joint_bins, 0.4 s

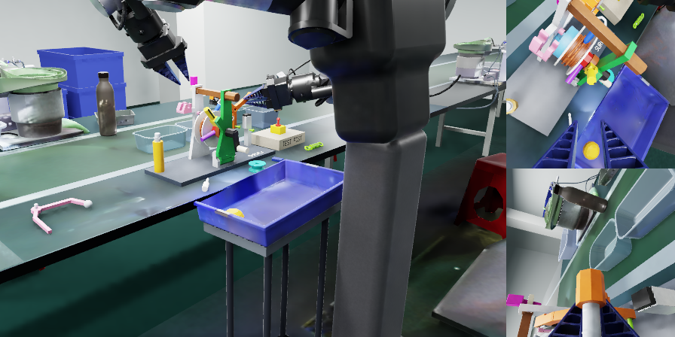R joints -29 -59 53 -107 55 19 90, 496 -115 173, 85 48 -21, 1 -41 -91, 14. L joints -83 81 -74 -78 -42 -73 -54, 420 208 284, 2 -64 -77, -73 -53 43, 25. Camera -569 1004 473, 64 -69 -33, -73 -68 1

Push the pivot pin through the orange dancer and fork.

128 128 128 128 128 128 128 0 156 124 140 123 137 142 158 63
